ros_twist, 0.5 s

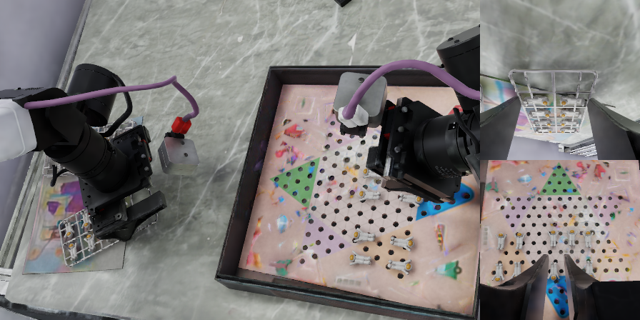R 276 -38 77, 7 86 -51, 100 -5 4, 19. L 232 341 18, 0 3 -100, -86 -51 -1, 76. Camera 2 -200 718, 36 44 -82, 21 -90 -39

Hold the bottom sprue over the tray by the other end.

right_twist: {linear: {x: 0.000, y: 0.000, z: 0.000}, angular: {x: 0.00, y: 0.00, z: 0.00}}
right_gripper: {position: 0.019}
left_twist: {linear: {x: 0.015, y: -0.026, z: 0.071}, angular: {x: 0.00, y: -0.08, z: 0.11}}
left_gripper: {position: 0.036}
